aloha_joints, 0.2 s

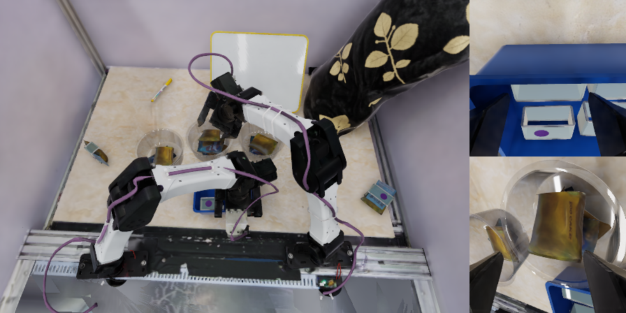R joints 34 116 96 -36 -3 55, 401 4 122, 43 35 -83, -24 -84 -48, 86. L joints -68 123 96 -67 4 114, 175 -68 46, -9 2 -100, 3 100 2, 84. Camera -123 -47 864, 49 -2 -87, -5 -100 0
[-1.179, 2.140, 1.678, -1.161, 0.068, 1.987, 0.96, 0.586, 2.021, 1.668, -0.621, -0.046, 0.951, 0.98]

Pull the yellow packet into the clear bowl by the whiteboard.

[-1.177, 2.135, 1.718, -1.206, 0.072, 1.989, 1.00, 0.586, 2.005, 1.681, -0.649, -0.046, 0.951, 1.00]
